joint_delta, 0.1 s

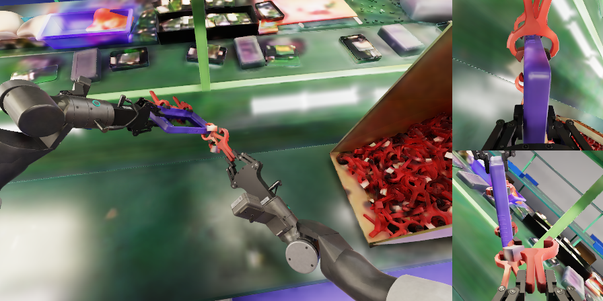R joints 33 81 -87 -104 10 -33 -44, 425 -276 203, 89 45 6, 30 -69 66, 19. L joints -50 6 42 -84 -131 4 71, 541 -100 239, 43 -55 -71, 44 -56 70, 22. Camera 155 -225 688, 51 -7 -86, -13 -99 0

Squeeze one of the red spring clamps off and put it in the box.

R446506476470544506327481 L500500500500500500500478
